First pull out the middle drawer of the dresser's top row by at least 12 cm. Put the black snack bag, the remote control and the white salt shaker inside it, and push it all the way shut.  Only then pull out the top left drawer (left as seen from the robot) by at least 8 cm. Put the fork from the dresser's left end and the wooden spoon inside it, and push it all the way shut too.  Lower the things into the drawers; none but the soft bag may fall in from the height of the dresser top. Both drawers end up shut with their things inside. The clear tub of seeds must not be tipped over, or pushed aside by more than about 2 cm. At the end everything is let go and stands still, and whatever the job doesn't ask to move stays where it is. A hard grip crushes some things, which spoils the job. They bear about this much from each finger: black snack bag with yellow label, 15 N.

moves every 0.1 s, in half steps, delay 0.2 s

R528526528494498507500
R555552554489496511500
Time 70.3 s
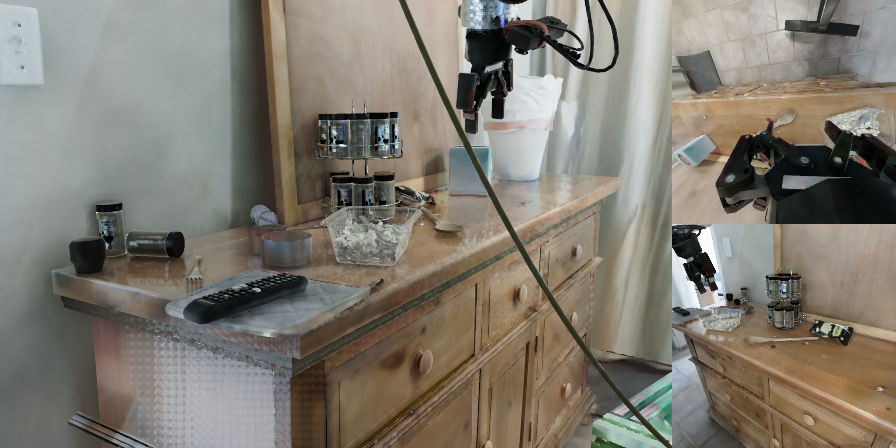C511 R566513533507597525435523427088e640420430

R584580586481494518500
R603600606479494523500
R609608617478492526500
R609610621478492526500
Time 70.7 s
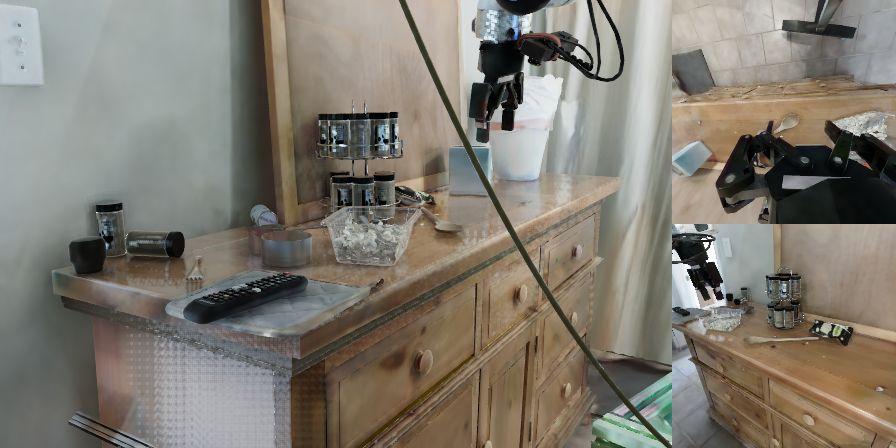C511 R574520540502598519435515425088e640420435

R607608622479492523500
R603604628481492522500
R599606636483492522500
R599612640485490523500
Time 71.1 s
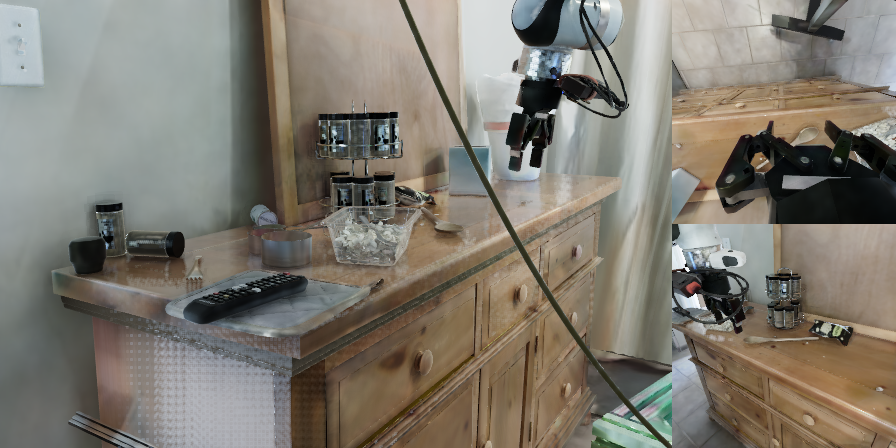C511 R592536554487599505436496423088e636420450

R590622641490492523500
R583632639493492526500
R567642637501494532500
R554650636507498536500
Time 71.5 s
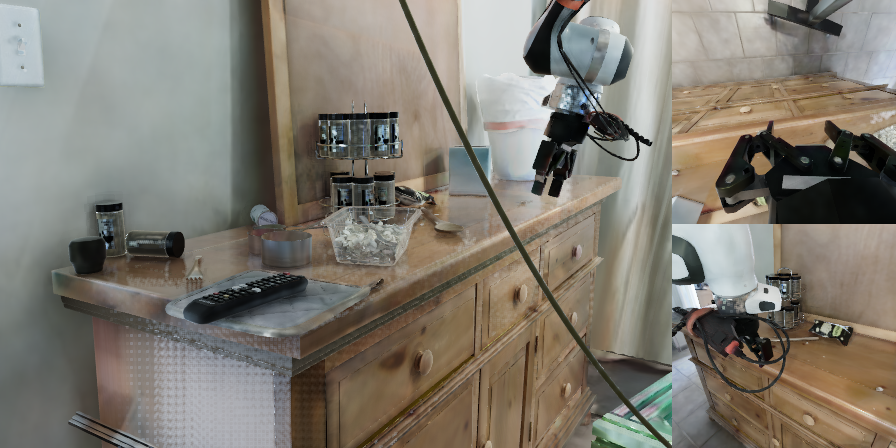C511 R607552571474596498439482423088e626425472

R536656634516500541494
R525660632524504545494
R515658629529506547493
R510654627531506546500
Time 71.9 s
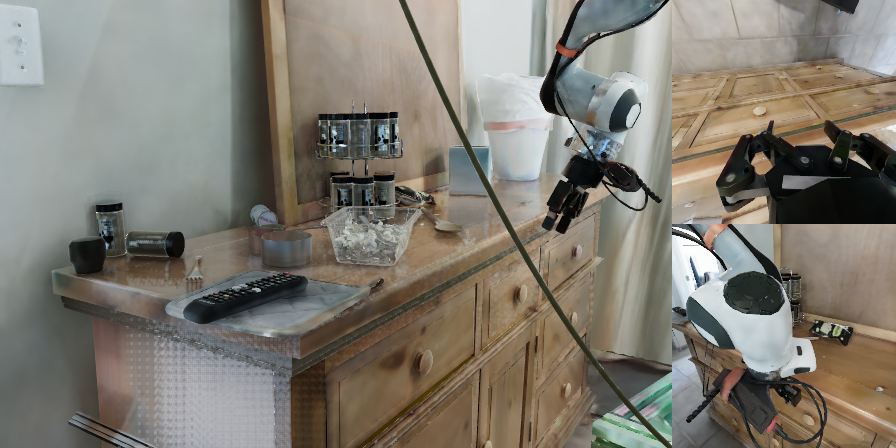C511 R616574588458591503442475423084e624440496

R495634611528506539500
R484614598523504532500
R464588580517502521500
R450570566514500514500
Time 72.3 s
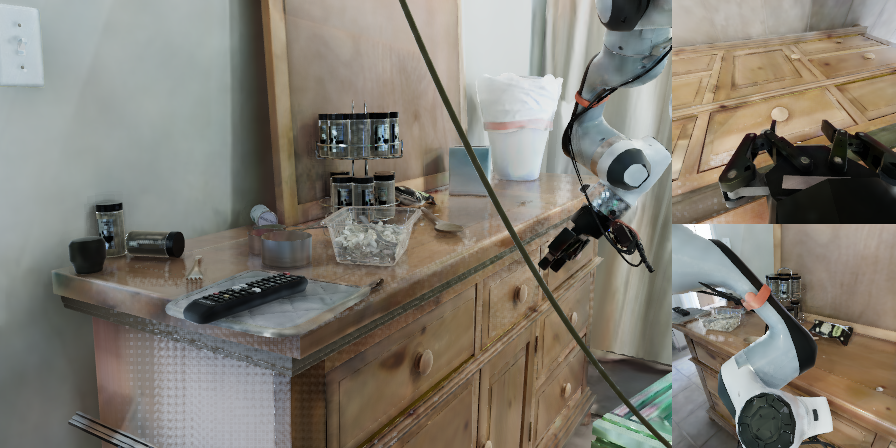C511 R618597602441579516443473422079e631460513

R444558554510500509500
R445554547508500505500
R468538538507500502500
R485524529506500500500
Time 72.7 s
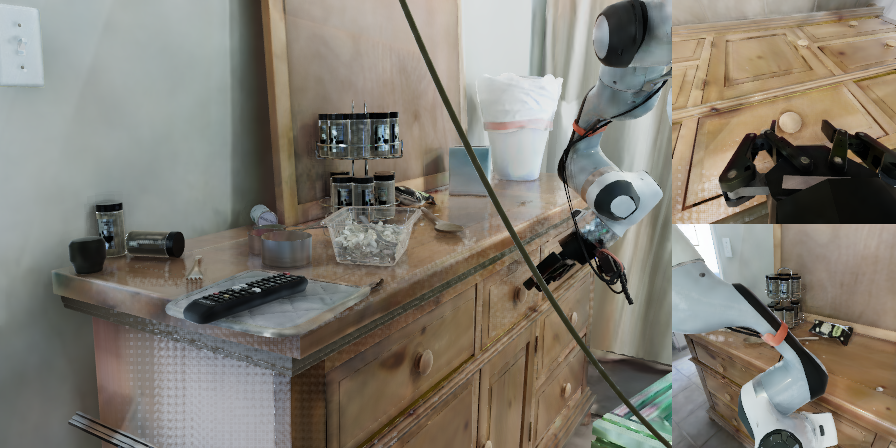C511 R611609609435574519445472421079e634473519

R499510524506502500500
R503502520506502500500
R505498518506502498500
R504498516506502498500
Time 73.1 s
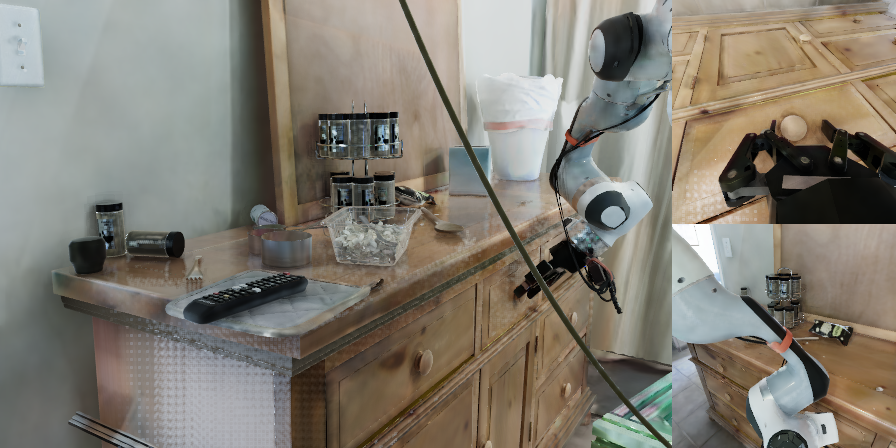C511 R608613611434573519446472421079e633478521

R502500512504502499460
R498502507504500499460
R499504503502500499460
R498504501500500500460
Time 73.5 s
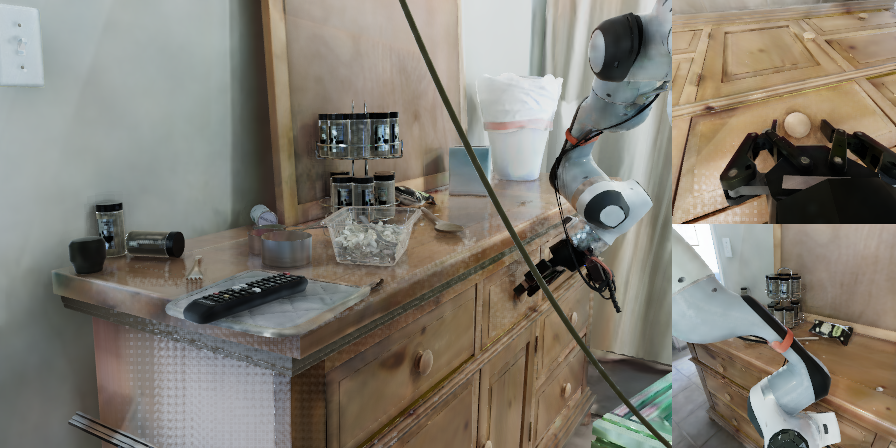C511 R608613613435573521445473421071e633479521

R498502501500500500460
R497500499500500500460
R497500497501500502460
R497500497501500502460
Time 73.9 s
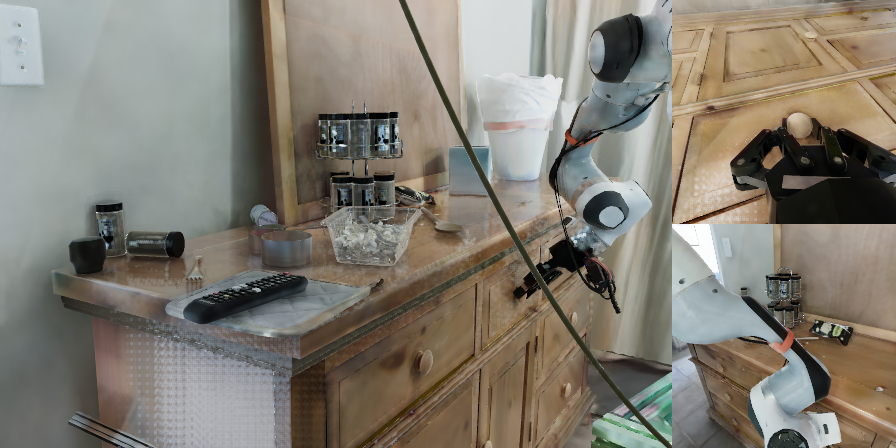C511 R608613613435573521445474421046e633479521

R497500497501500502460
R497500497
R497500497
R497500497
R497500497
R497500497
R497500497
R532500473497498497490
R570502448495496491490
R613502416492494484490
R654502387490494478490
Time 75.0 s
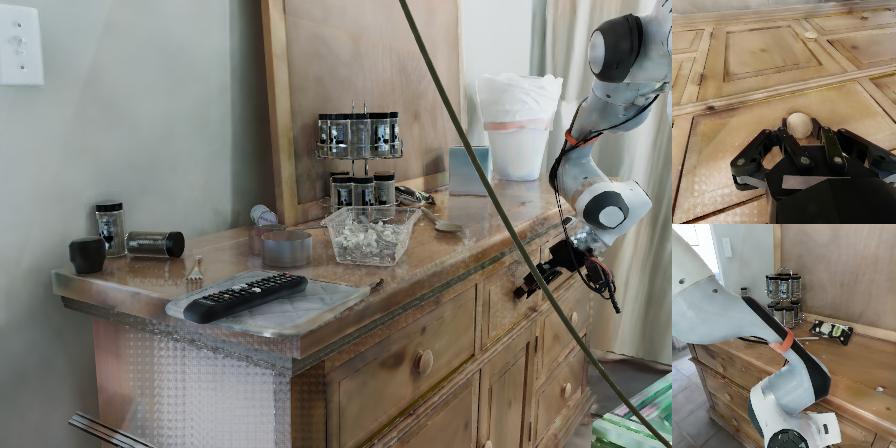C511 R609613613435573521445474421046e633478521

R681502369486492473490
R691502362485492472490
R693502362486492469490
R690502365486492469490
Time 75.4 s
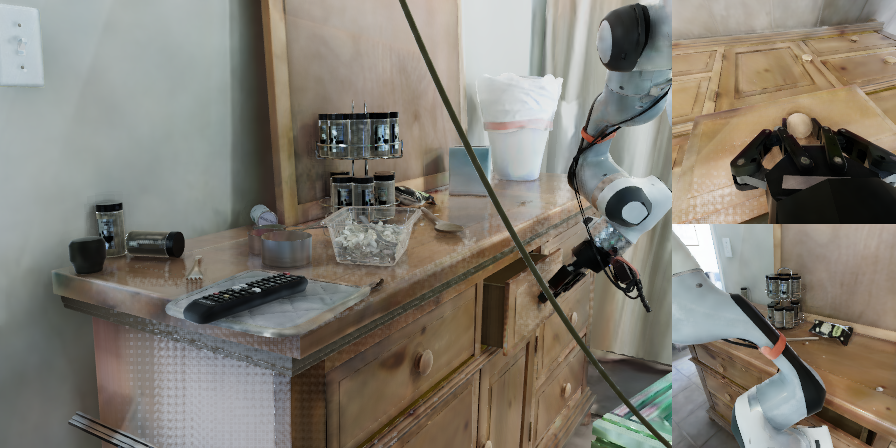C511 R623613603440578517445475421046e636473519

R683500368487492471490
R676500373487492471490
R646500395490494474490
R615500415492496479490
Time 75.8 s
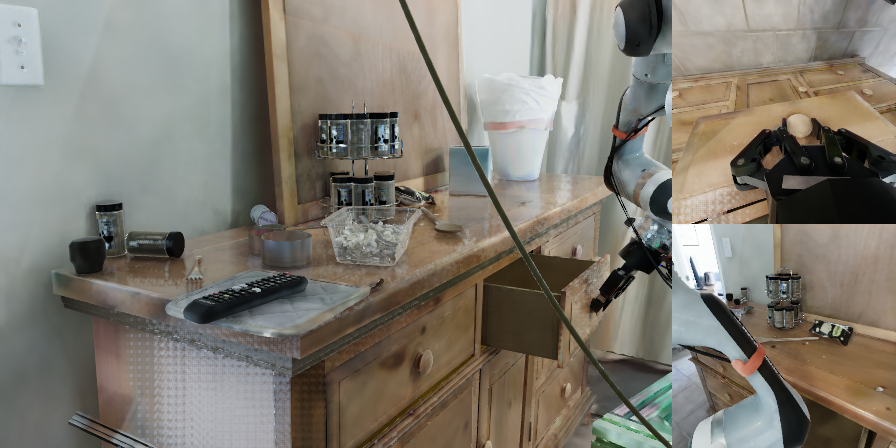C511 R646614587449585510445476420046e641467516

R585500437494496483490
R568500448494496485490
R551500461495496487490
R539498468498498488490
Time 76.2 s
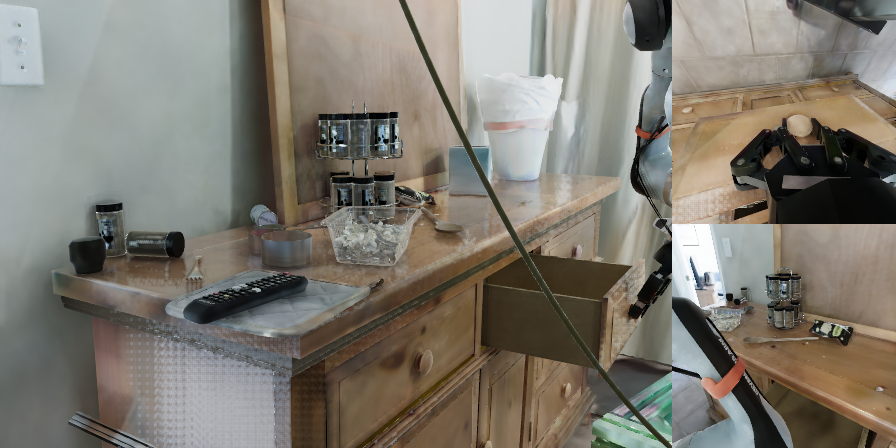C511 R661614577454588507444477420046e644464514

R534498472498498488490
R531498475498498490490
R531498475498498490490
R529498476498498490490
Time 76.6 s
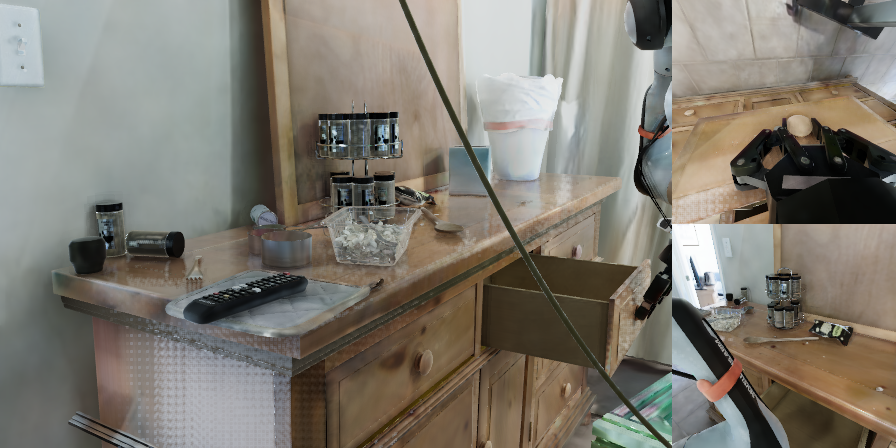C511 R662614576455589506444477420046e644464514

R526498477497498493490
R519498482
R512498487
R512498487
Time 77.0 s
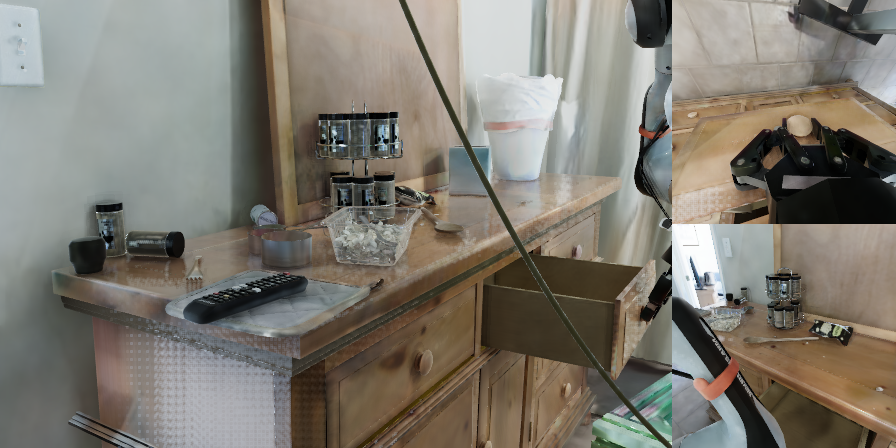C511 R665614574458591506444479420046e644463513

R512498487
R512498487
R512498487
R512498487
R512498487
R512498487
R512498487
R512498487
R512498487499500498530
R512496487499500498530
R512496487499500498530
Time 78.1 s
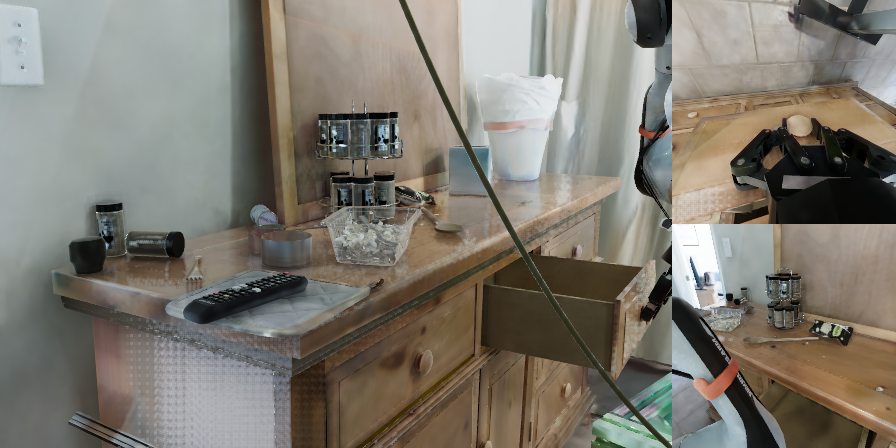C511 R665614574458591506444479420046e644463513

R496492495499500503522
R497446503500500506513
R506402504500500506500
R498358494
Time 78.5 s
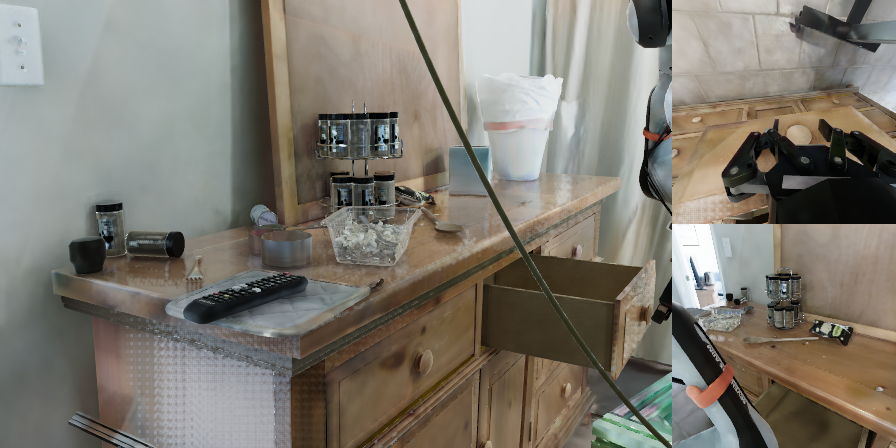C511 R669615571461592505444481420073e645462513

R482328481498504505500
R438320466497504503500
R396322457497504503500
R348346451494504502500
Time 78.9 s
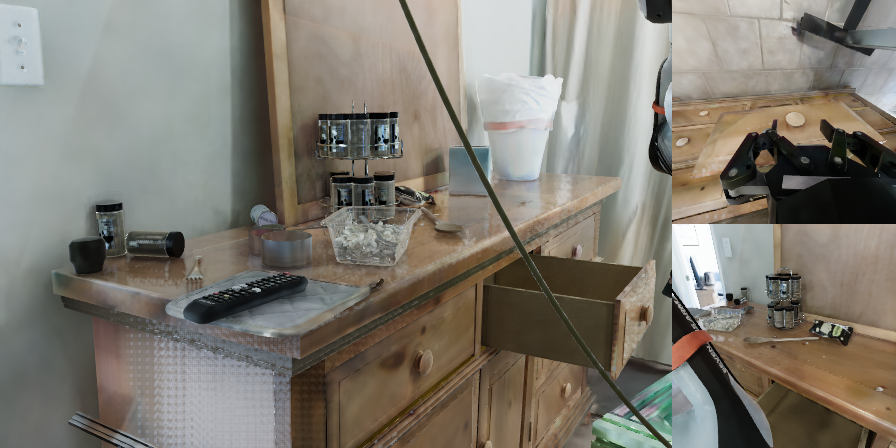C511 R673598571463593505445483418075e644451505

R322370448494504502500
R309398449495504498500
R309416453496504495500
R310426457498506494500
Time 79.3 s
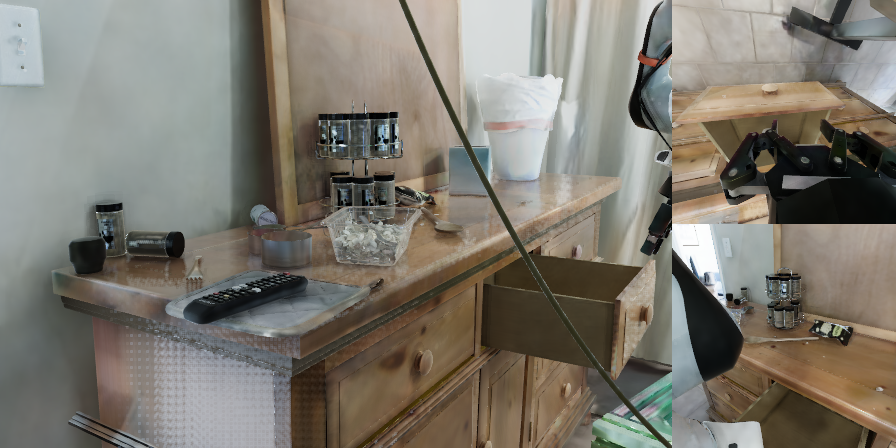C511 R655576566463593504446482418075e637434489

R312428461498506494500
R317428463500506496500
R317426465500506496500
R320426466500508496500
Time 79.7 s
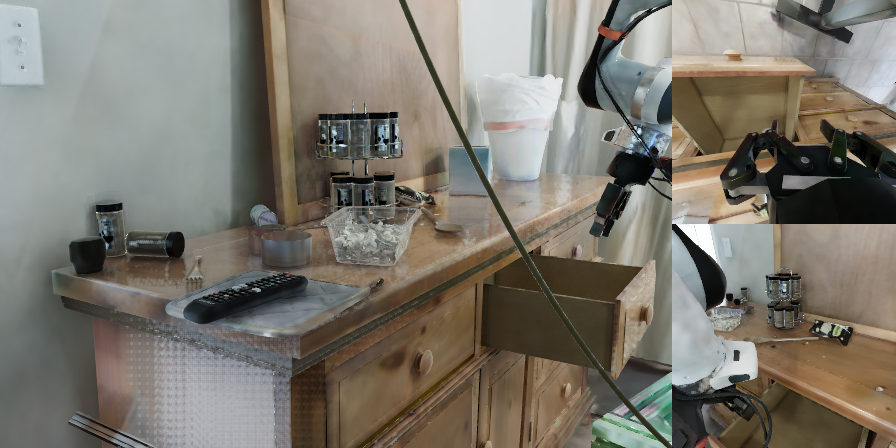C511 R627566561466594503447483417075e631426474

R320428466499508496500
R321428468499508496500
R321430470499508496500
R323434469498506494500
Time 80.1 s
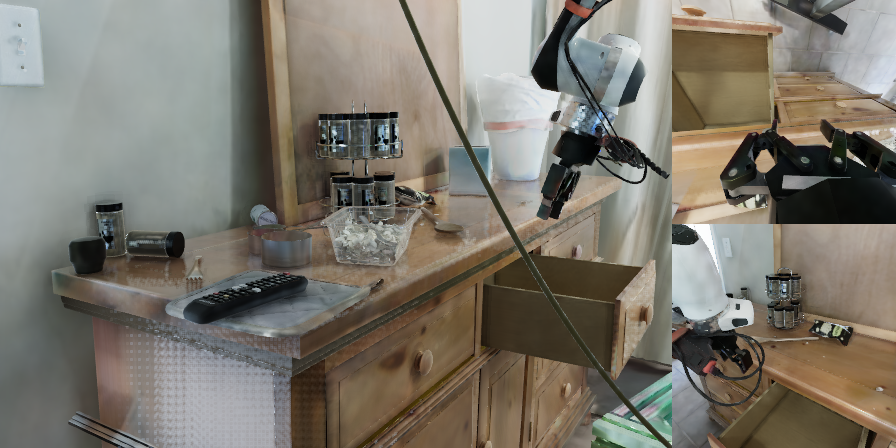C511 R599557556469595503447485417075e629422462

R323436467498506494500
R320440462497500497500
R320444455497496499500
R324454437496488501500
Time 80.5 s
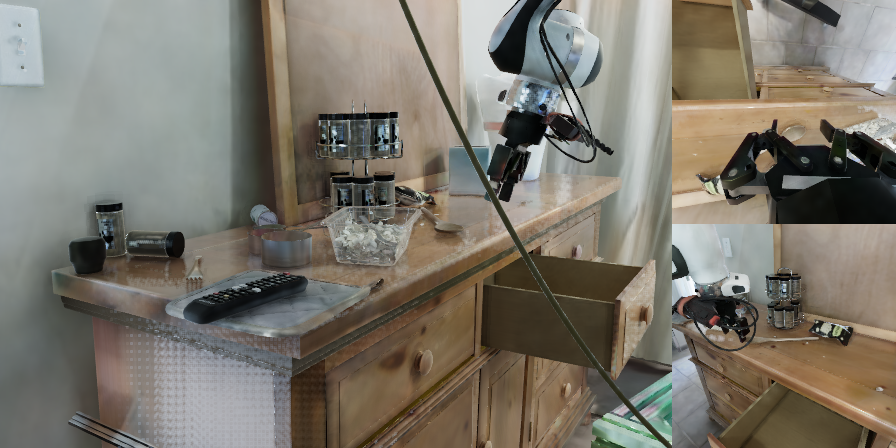C511 R573547549472596503447487416075e627420455

R327460423497482503500
R336470402495472504500
R344478389496464506500
R354488372495458508500
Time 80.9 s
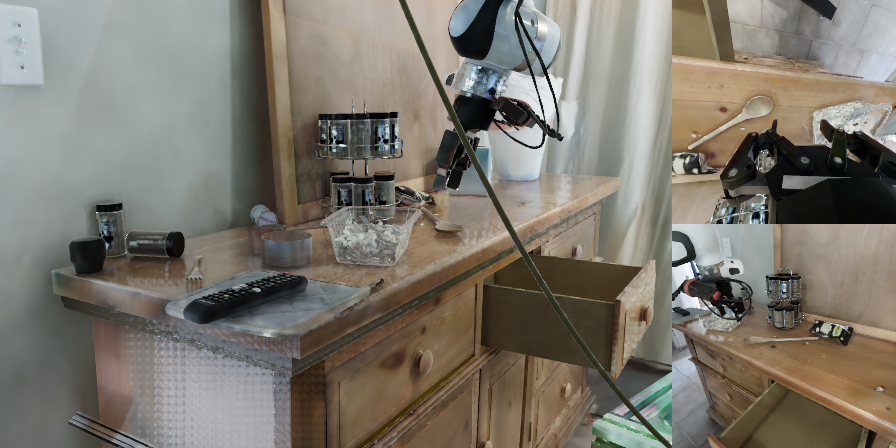C511 R547540539471596503456489411075e624420453

R361494361494450513500
R370502351495444515500
R377508346496440517500
R381514340498438516500
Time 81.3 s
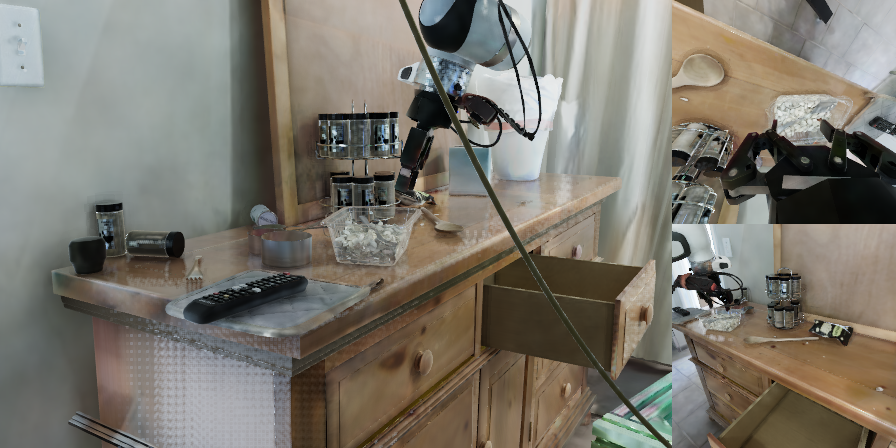C511 R527539520468595496480489403075e622420450

R383518339498436516500
R381522340498436518500
R376522340498436518500
R371520342496436519500
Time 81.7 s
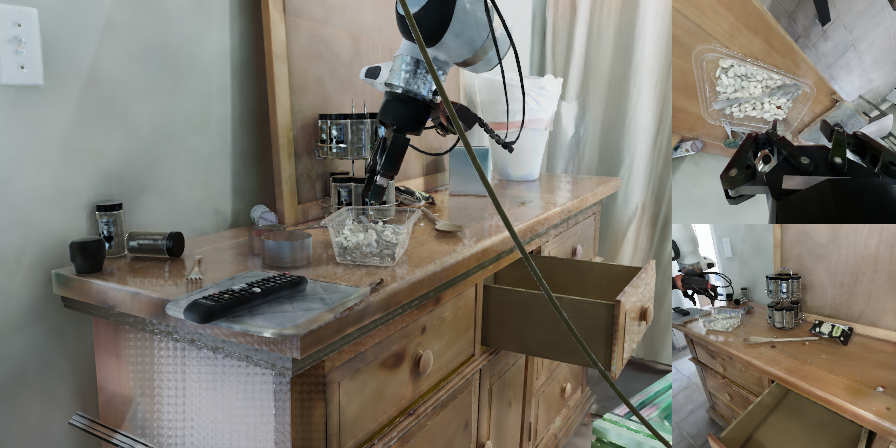C511 R512540496465593486514491401075e619420448

R366518341496436519500
R364518340496436519500
R363520338496436517500
R370520351493442516500
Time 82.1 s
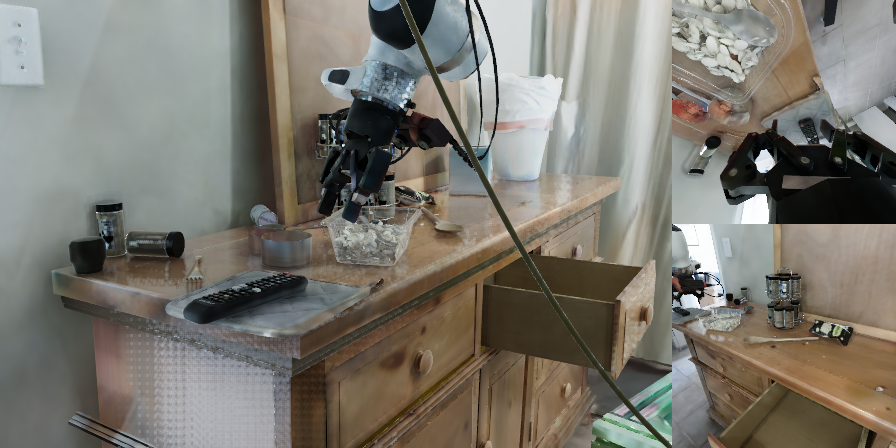C511 R498542472465590476548495413075e612422449

R379520362492448514500
R408516411493466509500
R436514450493482505500
R458510480493494503500
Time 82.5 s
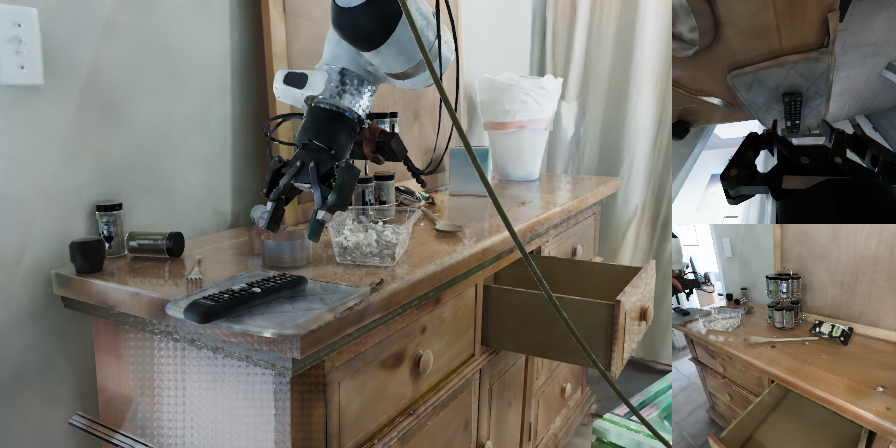C511 R483544450467588466573501431075e603425451

R470506490494498500500
R475502490494500500500
R475502490494500500500
R479502489494500500500
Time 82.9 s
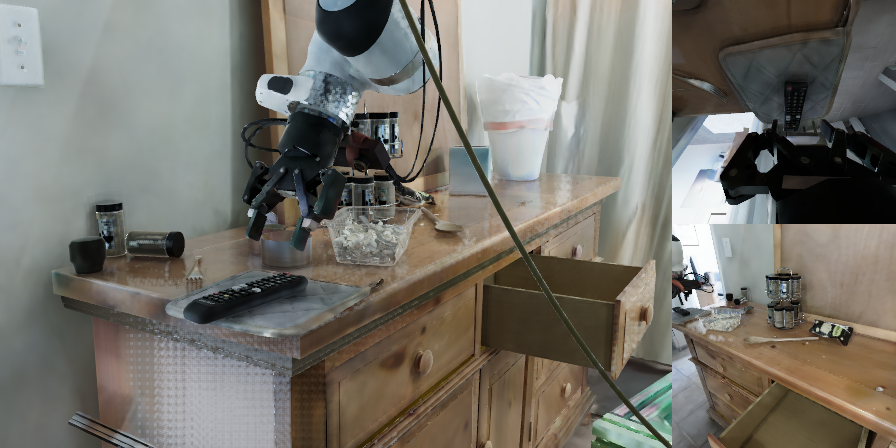C511 R480545447468588464576502435075e599427452

R485504489
R494502490
R498500490
R502496493
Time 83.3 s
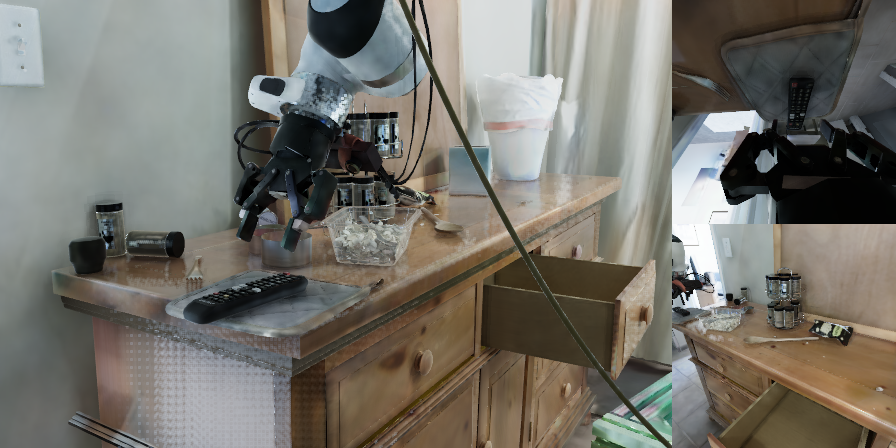C511 R477545447467587463576501435075e597428453

R504494494
R506496498
R506496500
R504496500
